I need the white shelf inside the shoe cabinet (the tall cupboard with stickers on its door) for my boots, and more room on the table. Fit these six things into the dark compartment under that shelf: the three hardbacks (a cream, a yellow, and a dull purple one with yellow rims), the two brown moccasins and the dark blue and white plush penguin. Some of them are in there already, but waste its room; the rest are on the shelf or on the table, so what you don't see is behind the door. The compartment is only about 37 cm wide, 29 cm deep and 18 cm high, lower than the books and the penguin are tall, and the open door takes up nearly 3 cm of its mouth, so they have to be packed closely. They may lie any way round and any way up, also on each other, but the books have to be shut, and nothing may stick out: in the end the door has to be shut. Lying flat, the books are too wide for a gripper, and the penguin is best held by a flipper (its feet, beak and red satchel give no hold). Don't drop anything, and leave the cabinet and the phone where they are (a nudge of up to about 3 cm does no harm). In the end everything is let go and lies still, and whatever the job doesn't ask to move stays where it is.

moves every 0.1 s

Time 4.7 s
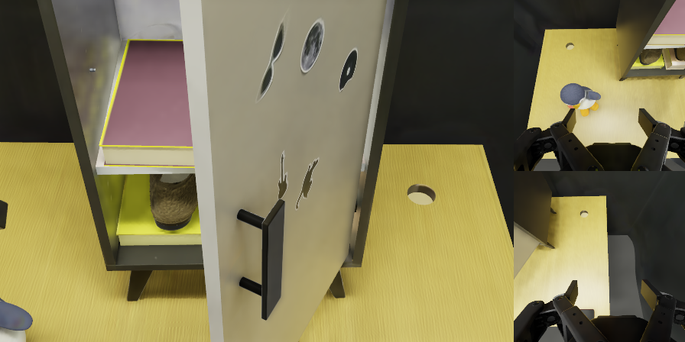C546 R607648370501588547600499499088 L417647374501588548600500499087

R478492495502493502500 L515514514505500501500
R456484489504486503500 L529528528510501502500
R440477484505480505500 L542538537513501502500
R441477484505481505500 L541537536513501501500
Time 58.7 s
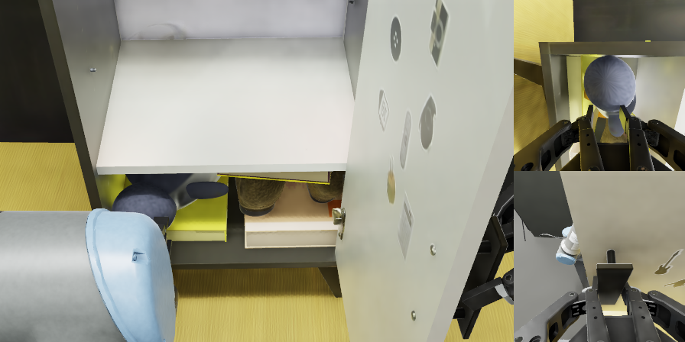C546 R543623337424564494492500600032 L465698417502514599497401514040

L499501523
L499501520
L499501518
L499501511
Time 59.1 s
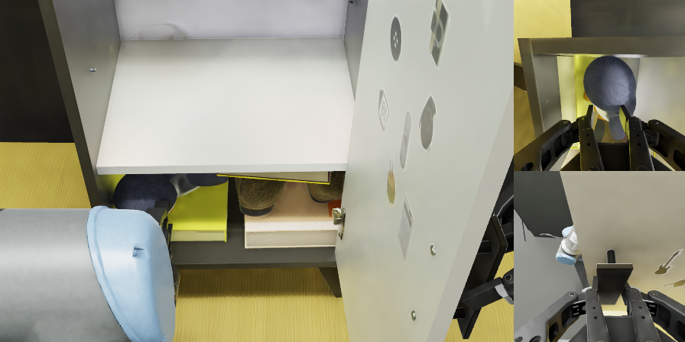C546 R543623337424564494492500600032 L465698424502514599497401514040

L500501505
hold
hold
L500500485
L500500469
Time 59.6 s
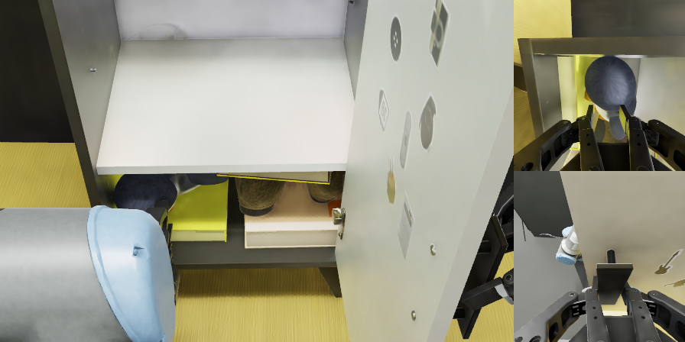C546 R543623337424564494492500600032 L465699422502514599497401514040

L498498457500498500500
L495498458500497500500
L481499462498490501500
L467500464497485502500
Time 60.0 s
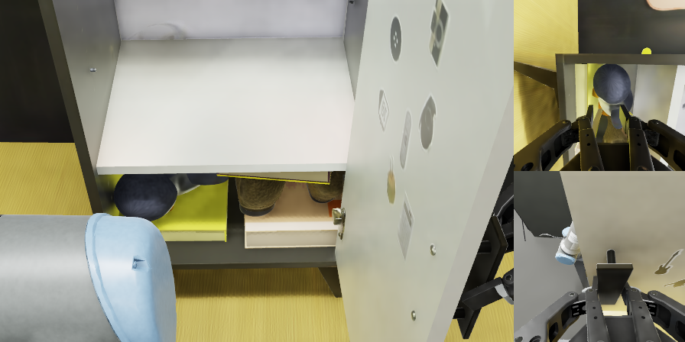C546 R543623337424564494492500600032 L461699407494516599497401516040

L454499478497485501500
L449499489499490500500
L442498501500493499500
L439498502500493499500
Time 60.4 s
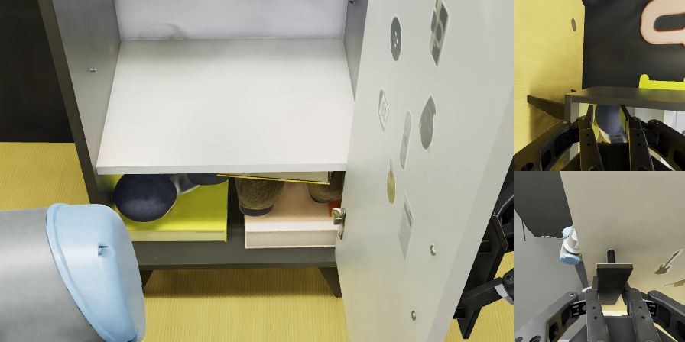C546 R543623337424564494492500600032 L442699403481518596494402517040

L436499504499493499500
L437498503499493499500
L460498502499495499500
L484499501
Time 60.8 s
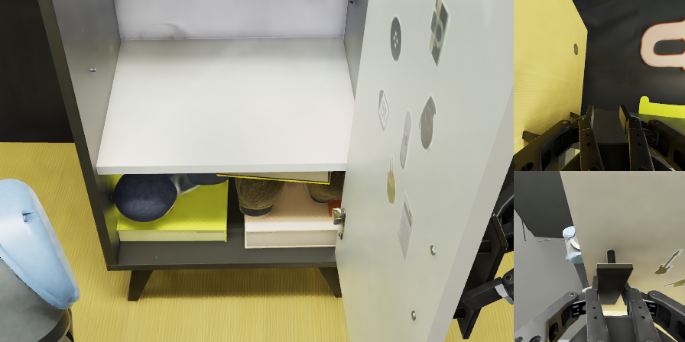C546 R543623337424564494492500600032 L423698404474520594492402518040

hold
hold
hold
hold
R496500499500501500490
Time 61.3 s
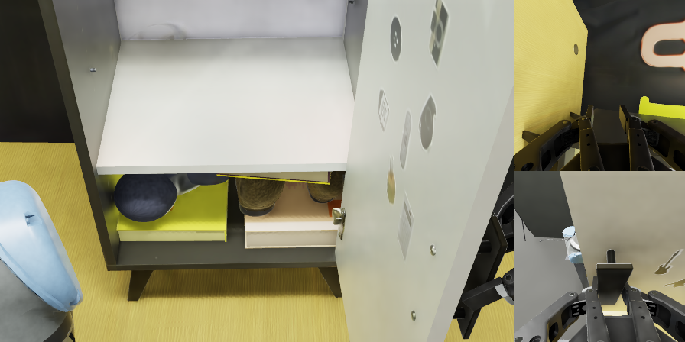C546 R543623337424564494492500600032 L423698404474520594491402518040

R493500498499503500490
R483500498500506500490
R477500498500508500490
R465500498500512500490
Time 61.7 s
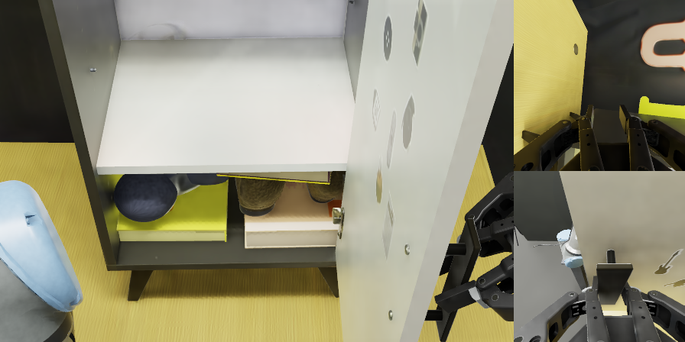C546 R537623337423564501501500600032 L423698404474520594491402518040

R458500499500515500490
R446500503500519500490
R441501506500521500490
R436500511499523500490
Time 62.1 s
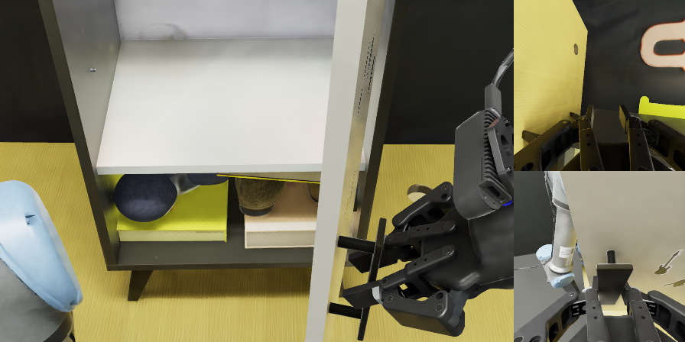C546 R518623339426564520525499597032 L423698404474520594491402518040

R436501515499524500490
R437501521499523500490
R438501524500523500490
R440501530500523500490
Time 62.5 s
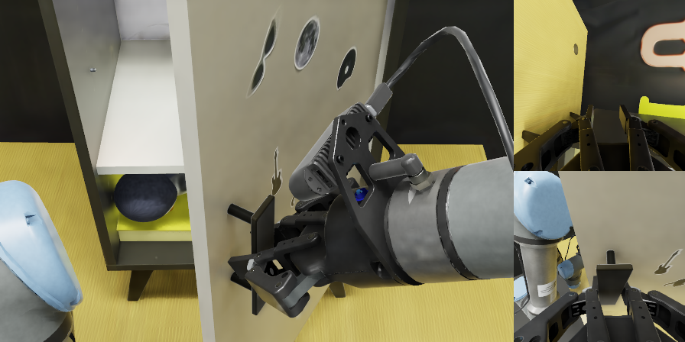C546 R495622347435564541554500584032 L423698404474520594491402518040

R442501533500524500490
R445501538499523500490
R448501541499523500490
R452501545500523500490
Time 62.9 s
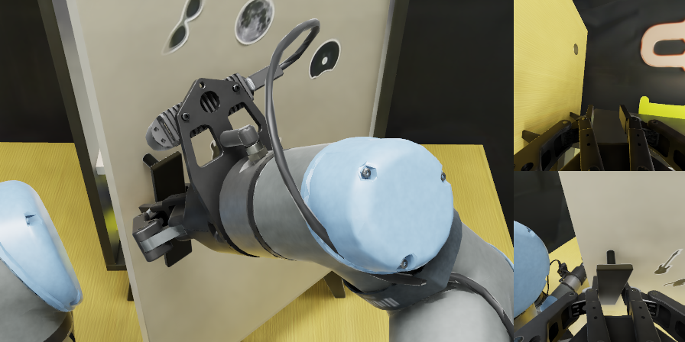C546 R476622362451564559577500564032 L423698404474520594491402518040

R455501548500523500490
R460501552500523500490
R463502555499523500490
R469502556499523500490
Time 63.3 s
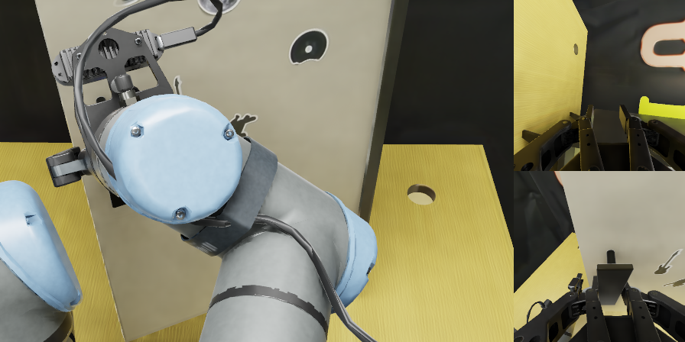C546 R462622382471564571593500538032 L423698404474520594491402518040

R472502557499523500490
R479502552500520500490
R483502548500518500490
R489502537500514500490
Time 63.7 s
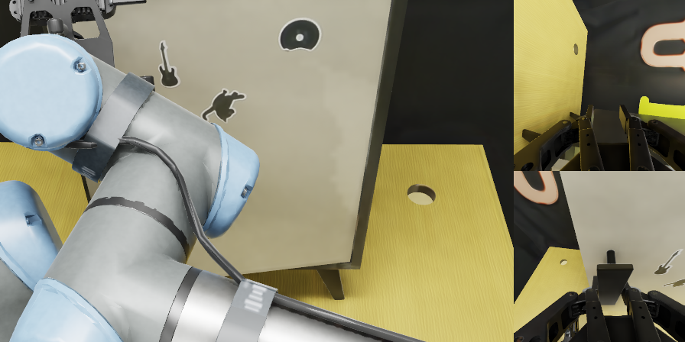C546 R455622401491564576599500513032 L423698404474520594491402518040

R491502531500511500490
R493502518500507500490
R494502512499504501490
R496502504
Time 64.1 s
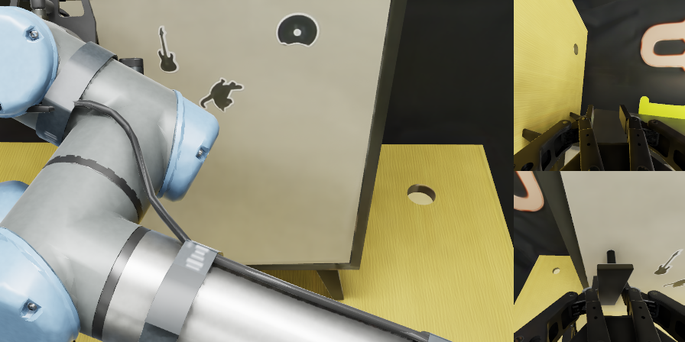C546 R454622409498564577600500503032 L423698404474520594491402518040

R496502501
R497502499
R497502499
R497502498
R497502498
R497502498
R497502498
R497502499
R497502500
R498502501
R498502501
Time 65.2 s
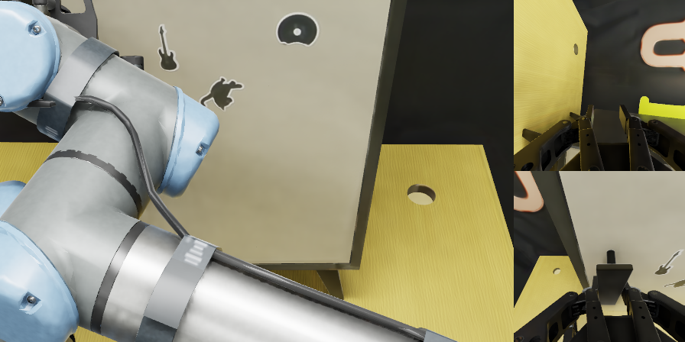C546 R454622410497564576600500503032 L423698404474520594491402518040

R498502501
R498502502
R500500500
hold
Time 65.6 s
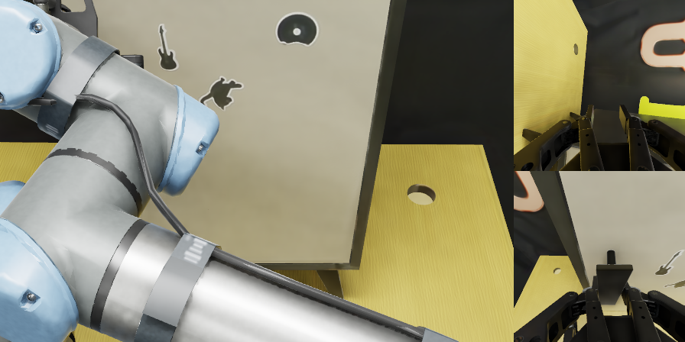C546 R454622410497565576600500504032 L423698404474520594491402518040

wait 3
R501500501
hold
hold
R501500501500500500526
R501500501500500500526
R501500501500500500526
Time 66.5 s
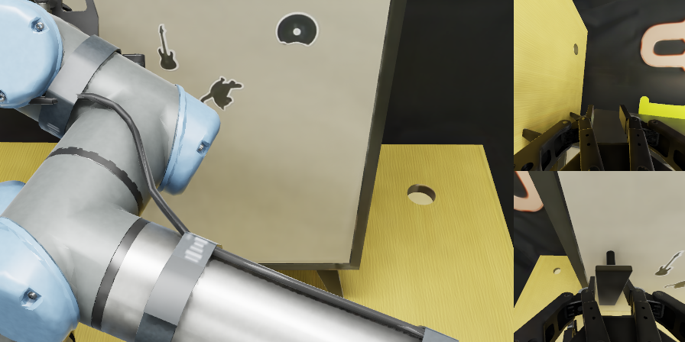C546 R454622410497565576600500504047 L423698404474520594491402518040

R500500500500500500517
R500491488
R501482477
R500473469
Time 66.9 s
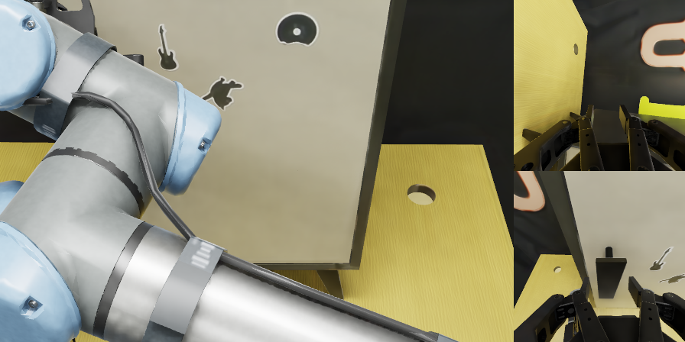C546 R454619405497565576600500503058 L423698404474520594491402518040

R501472470
R500473469
R501474469
R500483480
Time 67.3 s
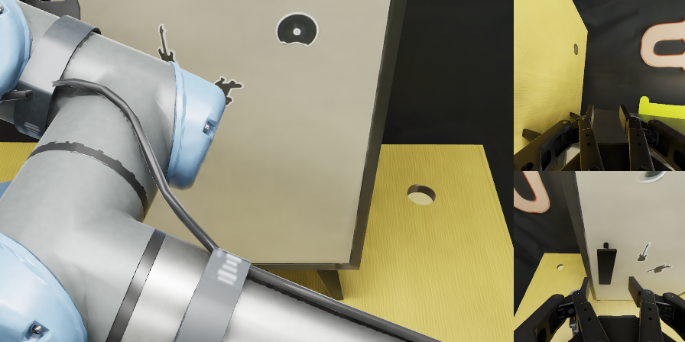C546 R455610395497565576600500503058 L423698404474520594491402518040

R500491492
R499498499
hold
hold
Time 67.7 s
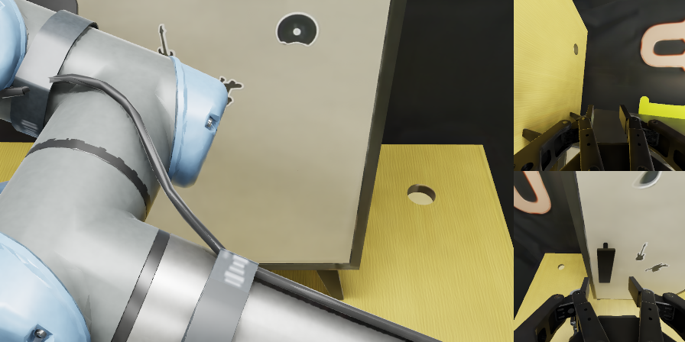C546 R455609394497565576600500503058 L423698404474520594491402518040

hold
hold
hold
hold
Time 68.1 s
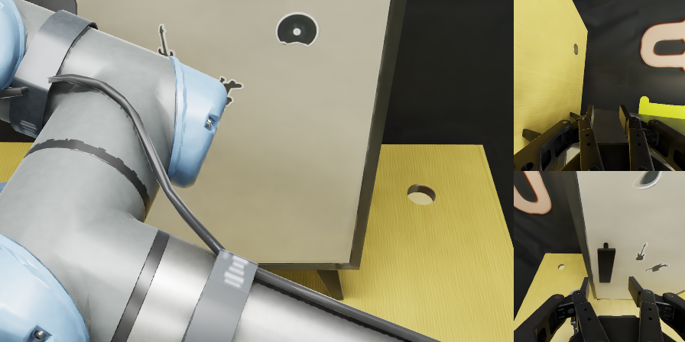C546 R455609393497565576600500504058 L423698404474520594491402518040

hold
hold
hold
hold
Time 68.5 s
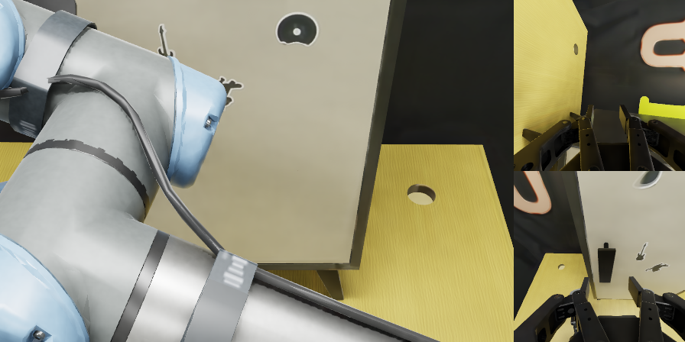C546 R455609393497565576600500504058 L423698404474520594491402518040

hold
hold
hold
hold
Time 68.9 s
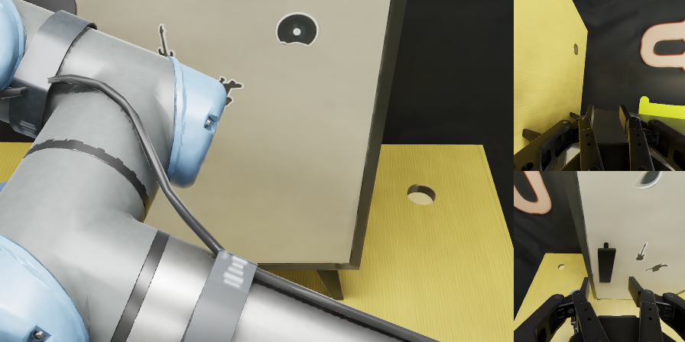C546 R455609393497565576600500504058 L423698404474520594491402518040

done
